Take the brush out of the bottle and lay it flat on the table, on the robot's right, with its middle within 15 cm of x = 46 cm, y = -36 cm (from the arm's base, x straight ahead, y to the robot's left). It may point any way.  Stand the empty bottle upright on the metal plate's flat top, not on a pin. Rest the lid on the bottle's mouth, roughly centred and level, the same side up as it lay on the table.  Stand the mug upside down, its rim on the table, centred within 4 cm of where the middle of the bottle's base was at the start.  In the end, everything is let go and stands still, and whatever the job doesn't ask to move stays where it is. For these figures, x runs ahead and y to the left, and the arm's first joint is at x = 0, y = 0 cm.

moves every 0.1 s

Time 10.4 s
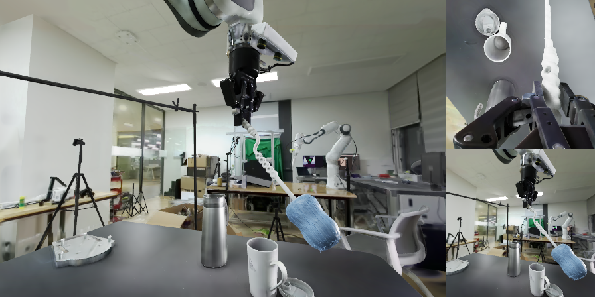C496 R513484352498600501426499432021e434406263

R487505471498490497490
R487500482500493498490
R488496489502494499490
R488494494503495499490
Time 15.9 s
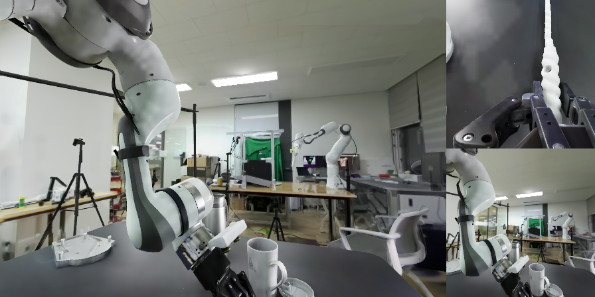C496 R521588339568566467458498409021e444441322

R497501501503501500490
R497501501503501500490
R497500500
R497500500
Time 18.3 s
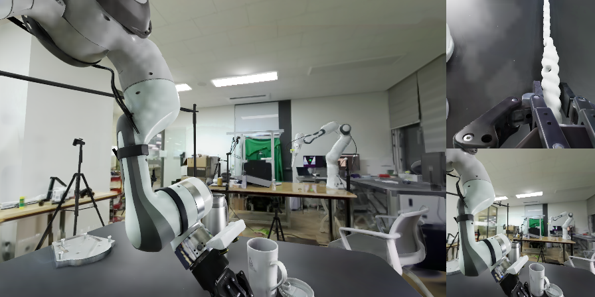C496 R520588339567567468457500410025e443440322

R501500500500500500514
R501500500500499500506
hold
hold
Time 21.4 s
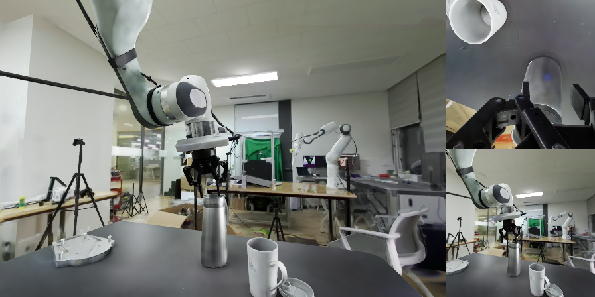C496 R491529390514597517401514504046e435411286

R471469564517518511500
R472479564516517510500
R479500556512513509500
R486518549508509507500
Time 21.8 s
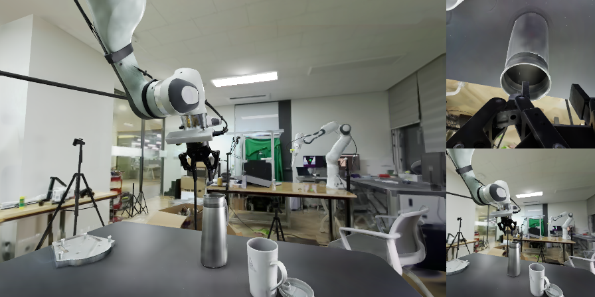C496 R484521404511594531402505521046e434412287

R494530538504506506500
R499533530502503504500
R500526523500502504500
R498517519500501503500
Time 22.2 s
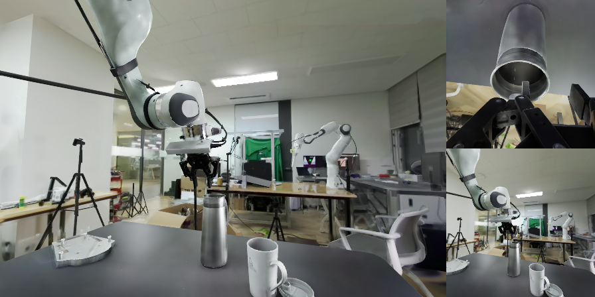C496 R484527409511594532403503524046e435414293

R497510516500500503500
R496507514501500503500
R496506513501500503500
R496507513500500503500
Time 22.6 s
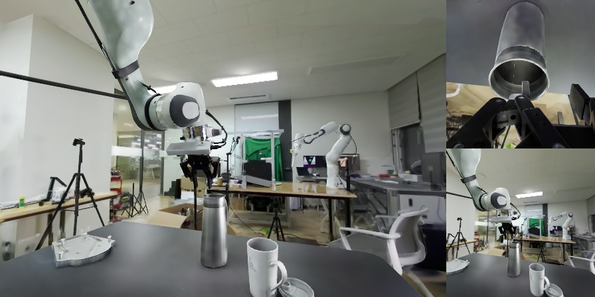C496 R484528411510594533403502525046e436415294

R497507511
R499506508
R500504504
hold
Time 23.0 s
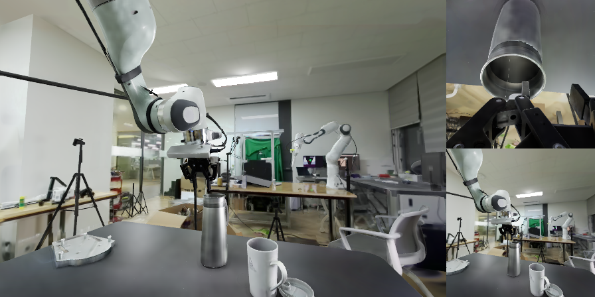C496 R483530414509594533403500526046e436417297

R501499498
R500498496
R500498496
R499498496
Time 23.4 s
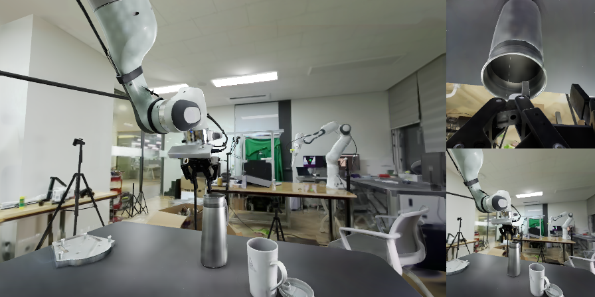C496 R484530414509594533403500525046e437417297

R499498496
R499498497
R498498497
R499498498
R499498498
R499499498
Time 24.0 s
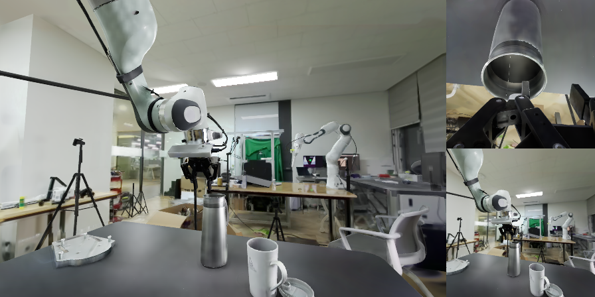C496 R484530414508594533403500525046e437417297

R499499498
R499500498
R499501498
R499501498
R499501498
R500501498
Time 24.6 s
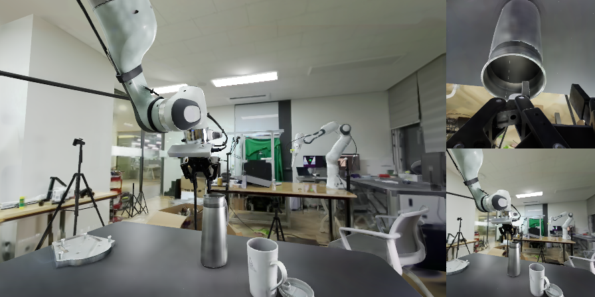C496 R483530413508594532403500525046e436417297

hold
hold
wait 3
R501505502
R501509504
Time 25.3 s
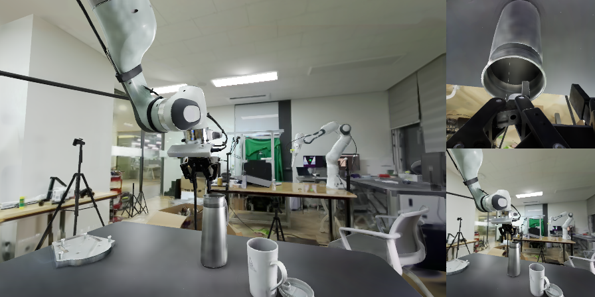C496 R483530413508594532403500525046e436416297

R502517507
R504523510
R505527513
R506529516
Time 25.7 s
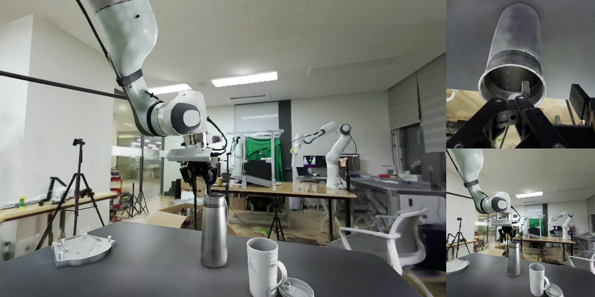C496 R483534412508595531403500525046e437418298

R506526516
R507521517
R507514516
R507509516
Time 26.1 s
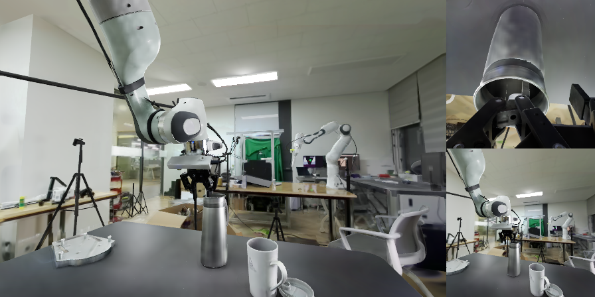C496 R483539413508595531403500525046e438419301

R506505515
R505504514
R505504514502500499460
R505505513502500499460
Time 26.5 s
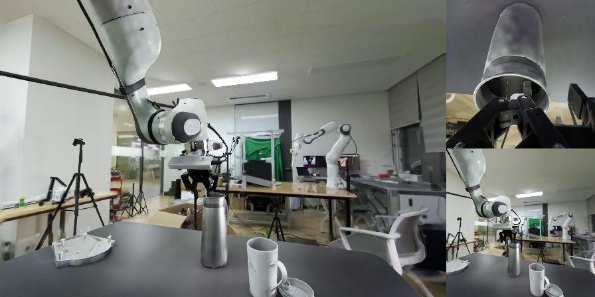C496 R484539414508594532403500525037e438420302

R504505512502500500460
R503505509501499500468
R502503505500499500478
R501501502500500500487
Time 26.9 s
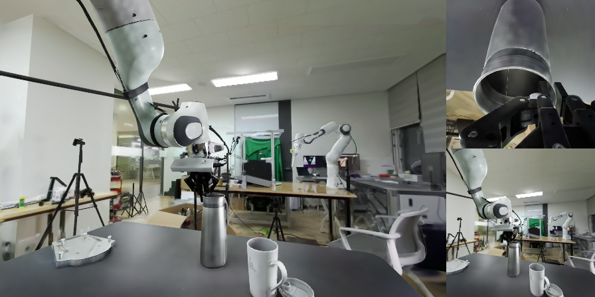C496 R485540417508594533403500525009e439422304

R499500500500500500492
R499500498500500500492
R499500498500500500492
R499500498
R499500498
R499500498
R499500498
R499500498
R499500498
R499500498
R499500498
R499500498
R499500498
R499500498
R499500498
R499500498
R499500498
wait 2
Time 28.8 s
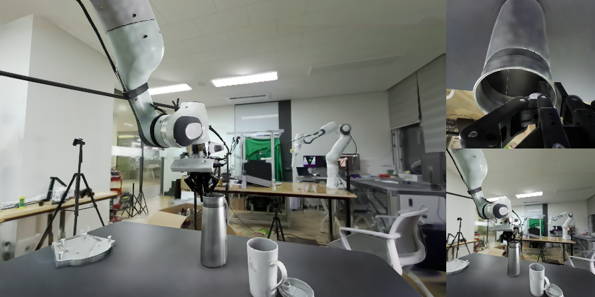C496 R485540417509594533403500525009e439422304

hold
R499492499
R499485499
R499470499499499500492
R499455499499497500492
R490438500500490500492
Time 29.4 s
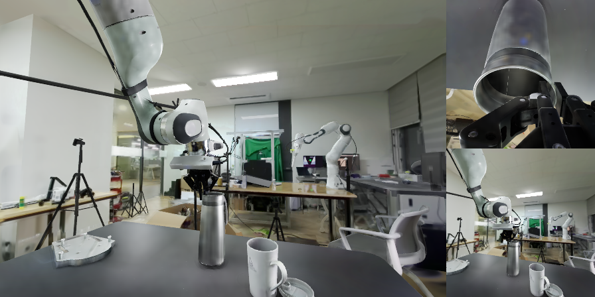C496 R484537416508594533403500523009e438420302

R481428502500483500492
R465431503500475500492
R453439504500470500492
R444453505500468500492
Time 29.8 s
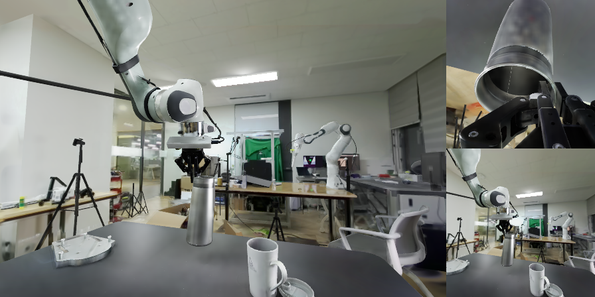C496 R473521417500594534400500499008e435415294

R440464505500467500492
R442472504500468500493
R446475503500470500493
R454477503500473500493
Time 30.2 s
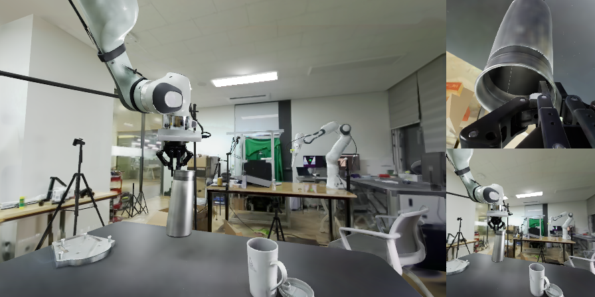C496 R454517418489594532406500467008e432413291

R460477503501476500493
R467477504501480500493
R472477505501483500493
R479478505500487501493
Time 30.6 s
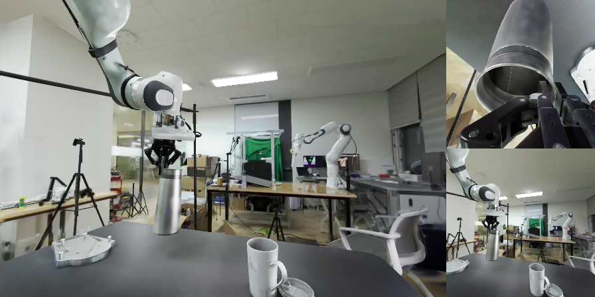C496 R443515417483594529414500449008e430412290

R484478506500490501493
R492479507501494501493
R497480508501496501493
R500481507
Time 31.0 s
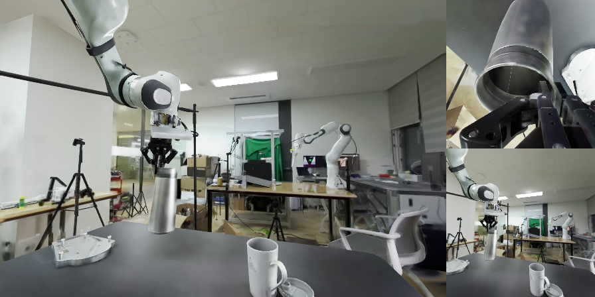C496 R439515417481594528418500443008e430412290

R500482507
R501482507
R501482507
R501484506
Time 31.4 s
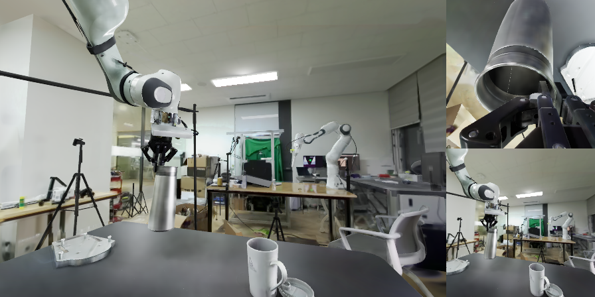C496 R439512418480594528418500442008e430412290

R502489504
R502495502
hold
R499502500
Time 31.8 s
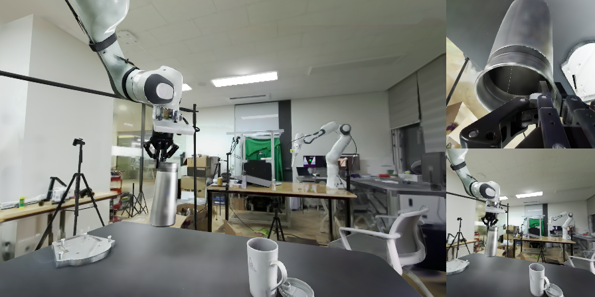C496 R440510419480594528418500442008e430412289

R499503500
R499503500
R500503500
R500502500
R501502500
R493502500500501499493
R485502501500502499493
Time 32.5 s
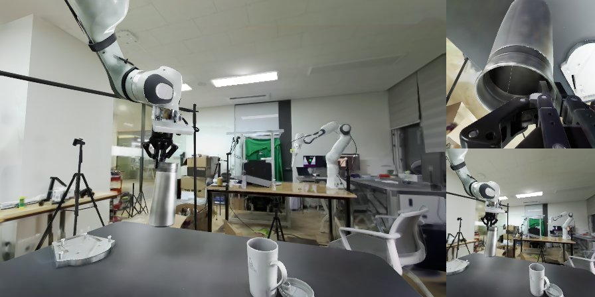C496 R439510419480594528419500442008e430412289

R471502503500503499493
R461502504500505499493
R447501506500507497493
R438501508501508496493
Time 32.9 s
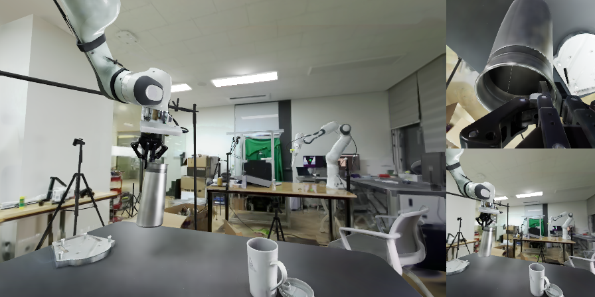C496 R426510420479594527417498444008e427412290

R430500508501509495493
R426500509502510495493
R425501509502510495493
R425501511502510496493
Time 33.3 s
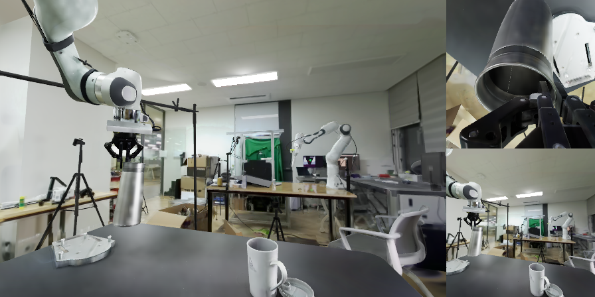C496 R402510421484595527414500450008e422412291

R425504513502510496493
R424504517502510496493
R425508520503510497493
R425511522503510497493
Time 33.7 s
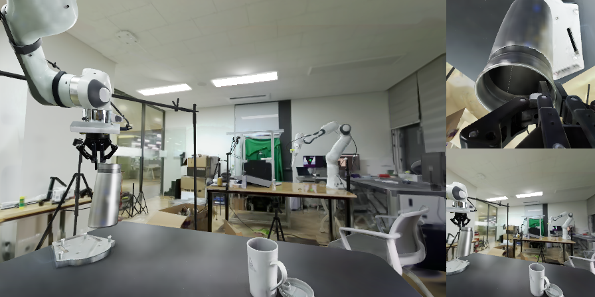C496 R379511422490595528410503457008e417414294

R433519522503509498493
R440525522503508498493
R459533520503506498493
R474538520503505498493
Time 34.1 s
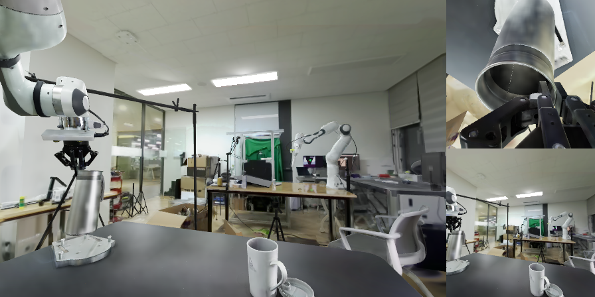C496 R361519423493596528407504462008e411419302

R489536518503503499493
R496533516503502499493
R499524514504502499493
R499518512504502499493
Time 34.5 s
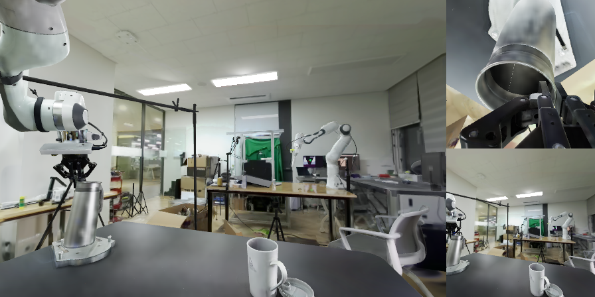C496 R360529425493596528407504464008e410423307

R497513510504501499493
R496512509504501500493
R496512508504501500493
R496513507503501499493
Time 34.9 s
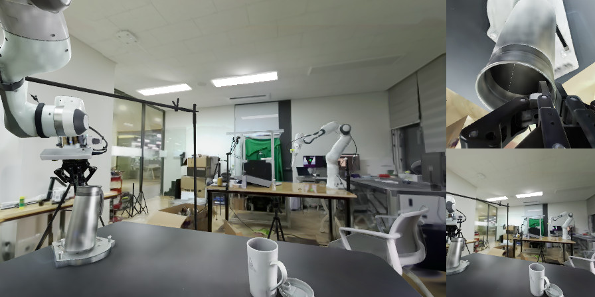C496 R360533426493596528407504464008e409425309

R497509506503501499493
R497506506503501499493
R500500500500500500493
R500500500
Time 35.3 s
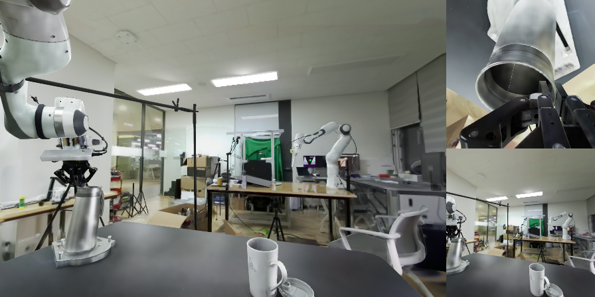C496 R360534426494596528407504464008e409425309

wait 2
R500501499501500499493
R499501499503500498493
R499502499505500497493
R499503498506500496493
R499503498506500497493
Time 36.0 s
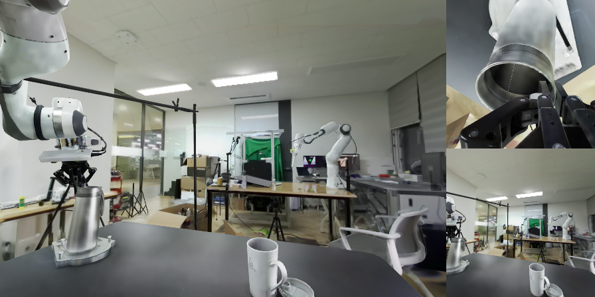C496 R360534427495595530407507464008e408425309

R500503497505501498493
R501503497504501498493
R502503497503501499493
R502503497
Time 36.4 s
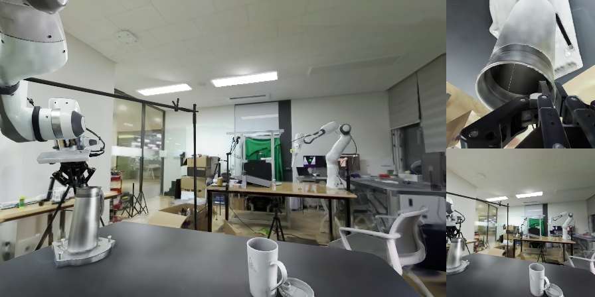C496 R360534427496595532407508464008e407425309

R502502497
R502502497502501499519
R502502497502501499519
R502502496502500499517
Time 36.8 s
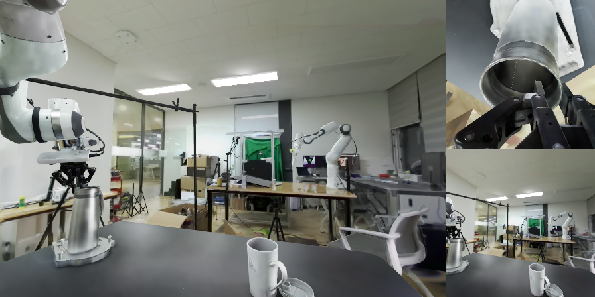C496 R360535427496594533407509464023e408425309

R501502496501500499508
R501501496
R500500498
hold
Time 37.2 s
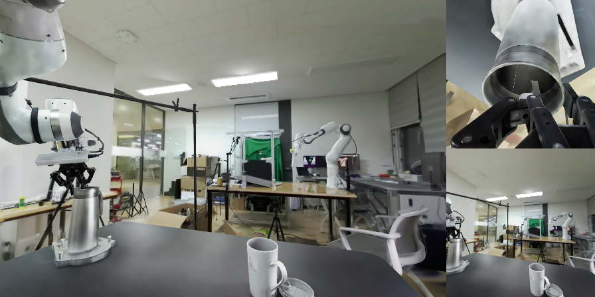C496 R360535426497594534407510464026e408424308

hold
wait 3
R500494498
R501487495
R501474490
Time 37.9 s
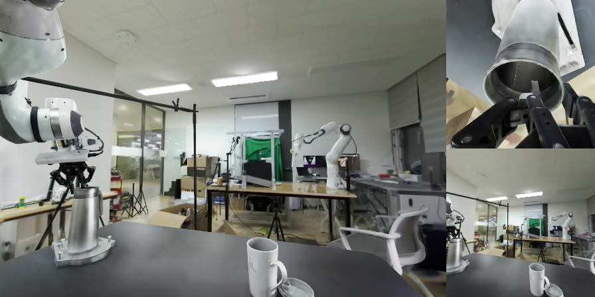C496 R360533426497594534407510464026e408424307

R502464485
R502461481
R501461479
R501469480497500501494
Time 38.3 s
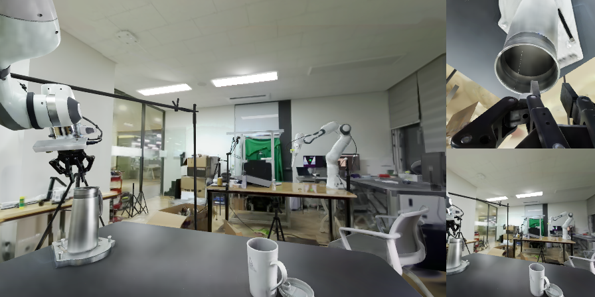C496 R361523424498593536407512465026e409420302

R500478482497500501494
R500489486496500501500
R500497489496499501500
R499501492496499501500
